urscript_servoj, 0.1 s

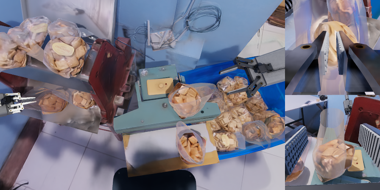R joints -51 74 114 -68 102 118 -78, 473 -185 307, -27 93 -24, 94 30 14, 64. L joints 64 62 -126 -53 -76 96 91, 477 592 34, 39 -72 -58, -91 -40 -12, 9. Camera 191 74 896, 36 2 -93, 4 -100 0
servoj([-0.8833, 1.2951, 1.9886, -1.1914, 1.7874, 2.0509, -1.3619]) # right
rq_move(52) # right
servoj([1.1137, 1.0895, -2.1981, -0.9176, -1.3194, 1.6723, 1.5943]) # left
rq_move(225) # left

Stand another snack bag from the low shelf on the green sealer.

rq_move(48) # right
servoj([1.1176, 1.0880, -2.2017, -0.9148, -1.3232, 1.6772, 1.5920]) # left
rq_move(237) # left
